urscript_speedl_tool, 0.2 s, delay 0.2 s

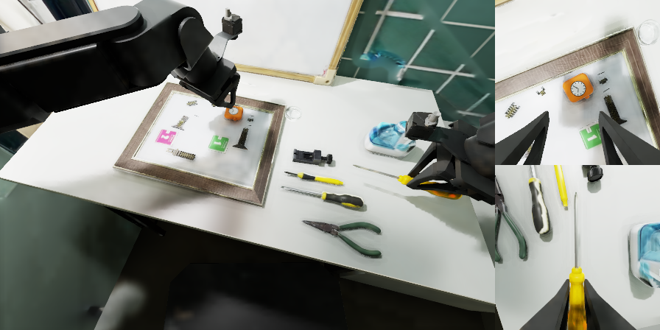R 277 327 156, -24 96 11, 39 -1 92, 16. L -54 319 338, 25 94 25, 79 -5 -62, 52. Base. Camera 393, 0 87 49, 100 0 0

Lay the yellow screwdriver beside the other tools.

speedl(in_tool([-0.040, -0.046, 0.066, 0.10, 0.02, -0.08]), a=5) # right
rq_move(255) # right
speedl(in_tool([-0.005, 0.012, 0.026, 0.14, -0.11, -0.33]), a=5) # left
rq_move(121) # left
set_base([0.000, 0.000, 0.00])
